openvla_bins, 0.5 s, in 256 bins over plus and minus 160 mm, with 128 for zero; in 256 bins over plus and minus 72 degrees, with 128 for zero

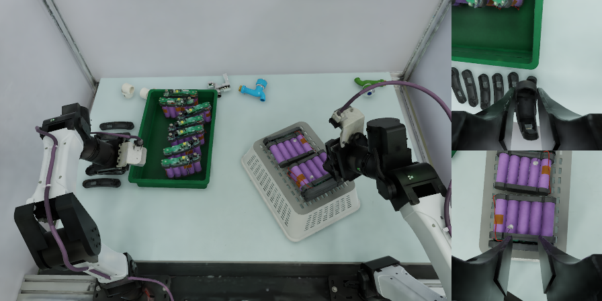R 256 27 828, -37 -22 90, 86 -45 25, 31. L -288 42 947, 46 30 84, -2 95 -33, 25. Camera 963, -6 -54 -84

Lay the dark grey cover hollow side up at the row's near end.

129 127 129 128 128 128 88 101 173 180 115 120 131 0
